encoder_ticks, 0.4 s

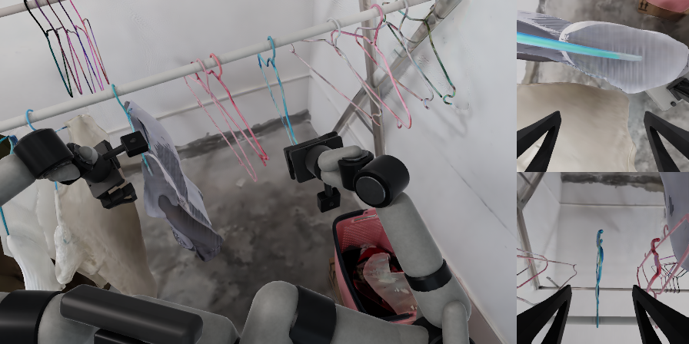R joints -25 62 25 -142 -57 -71 -31, 430 -124 1193, 70 49 -52, -58 82 0, 64. L joints -95 95 -54 -140 71 81 -31, 283 248 1165, 33 -1 -94, -65 -73 -22, 89. Camera -64 -236 1779, 56 25 -79, 28 -95 -11
1766,2748,2337,430,1397,1243,1697,64,972,3131,1436,451,2857,2974,1700,89

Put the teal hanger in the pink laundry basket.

1736,2702,2208,446,1280,1269,1697,65,972,3131,1436,451,2857,2974,1700,89
